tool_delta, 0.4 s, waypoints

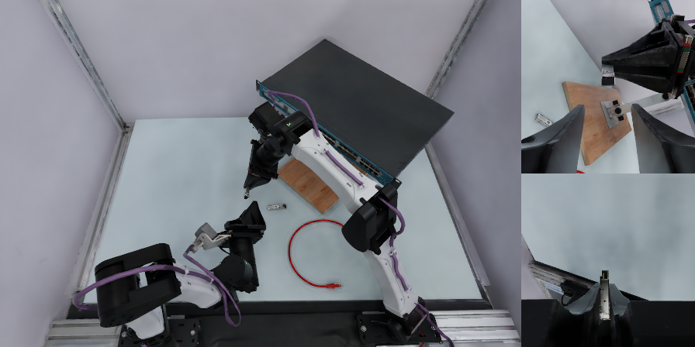R -53 724 464, -47 88 12, 87 48 -9, 8. L -54 731 385, -17 -6 98, 48 -88 3, 45. Camera 925, -2 83 56, 100 3 0

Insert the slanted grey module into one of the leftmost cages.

R500500500500500500492 L501501546501499501501
